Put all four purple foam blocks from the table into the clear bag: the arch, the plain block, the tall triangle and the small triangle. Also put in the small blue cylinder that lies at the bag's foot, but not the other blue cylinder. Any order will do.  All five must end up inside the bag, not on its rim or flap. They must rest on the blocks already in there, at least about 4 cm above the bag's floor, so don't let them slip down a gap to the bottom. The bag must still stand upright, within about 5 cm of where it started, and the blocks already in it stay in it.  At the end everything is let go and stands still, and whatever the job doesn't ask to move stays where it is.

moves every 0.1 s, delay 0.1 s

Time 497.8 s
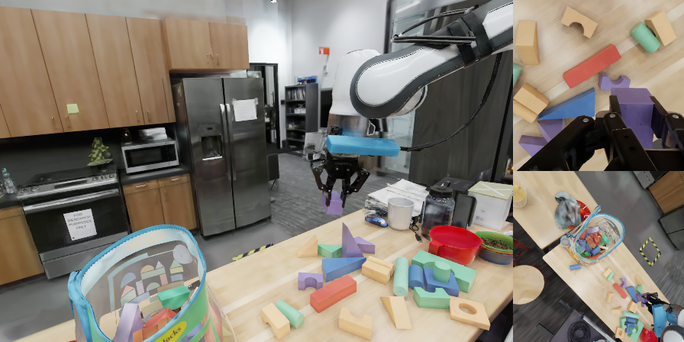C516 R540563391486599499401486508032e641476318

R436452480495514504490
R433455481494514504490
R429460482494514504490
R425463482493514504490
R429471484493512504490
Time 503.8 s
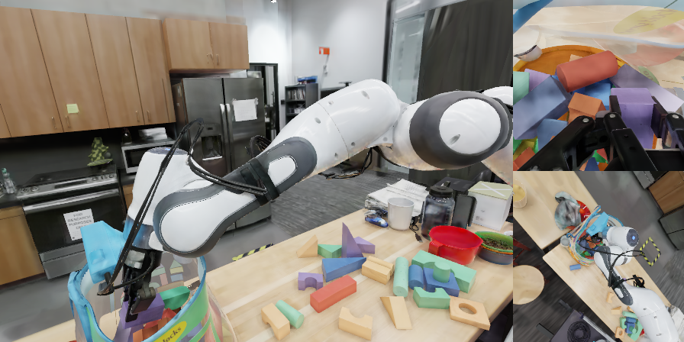C516 R425600351463593491440484579032e566519350

R491515501
R493511501
R496505500
R498499500
R500497500
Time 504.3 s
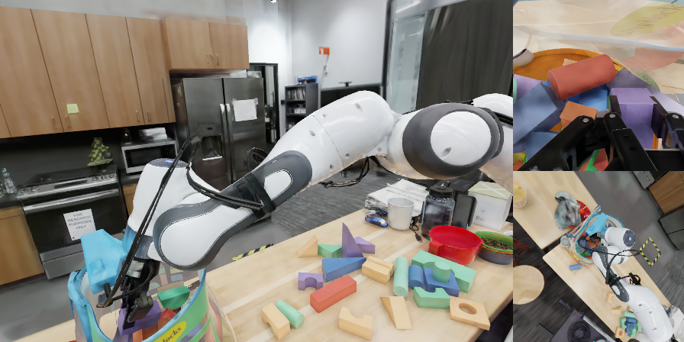C516 R423605351461592491441483579032e564522350

R501497500
R502498500
R503499500
R503500500
R503500500
R503500500
R503500500
R503500500
R503500500
R503500500
R503500500
R503500500
R503500499
R503499499
R503499500
R502498500
R502498500
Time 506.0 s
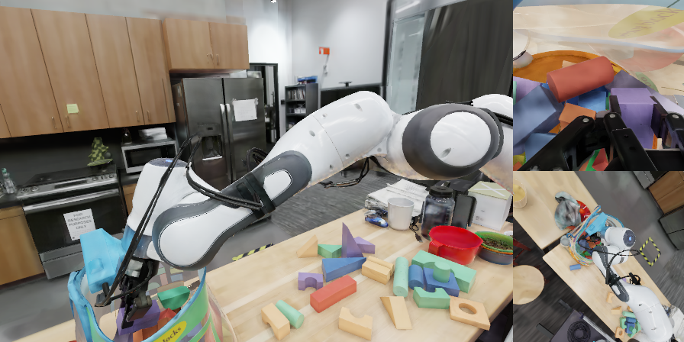C516 R423604351461592491441482579032e564522350

hold
hold
hold
R500501500500500500519
R500501500499500500520
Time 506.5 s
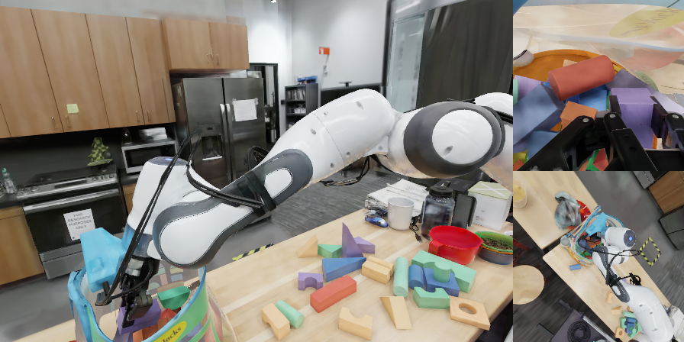C516 R423604351461592492441483579035e565521350

R500501500499500500520
R499500500499500500513
R499500500499500500505
hold
hold
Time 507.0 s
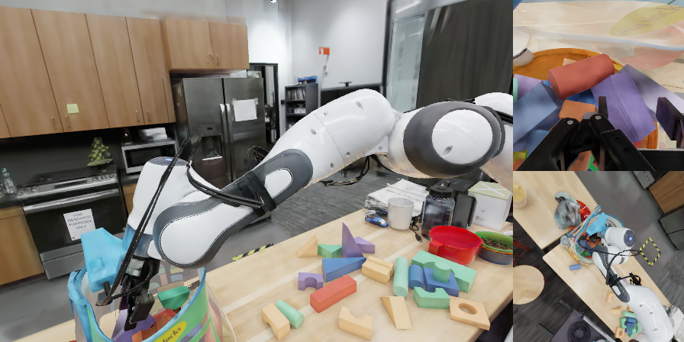C516 R423604351462592492441483579052e565521350

hold
hold
hold
hold
hold
hold
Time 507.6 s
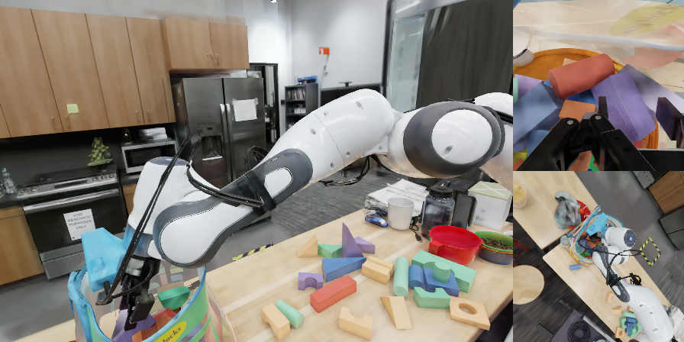C516 R423604351462592491442483579052e565521350

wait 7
R505489501
R510476502
R520455504
R530437506
R542428503502498499500
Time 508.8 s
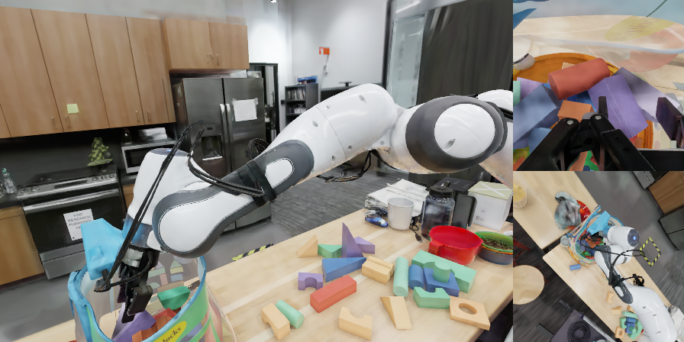C516 R424595352460591490442483580051e568516350

R551426499503497498500
R559432490506493495500
R565439483509489493500
R569449475510487492500
R571456469510485493500
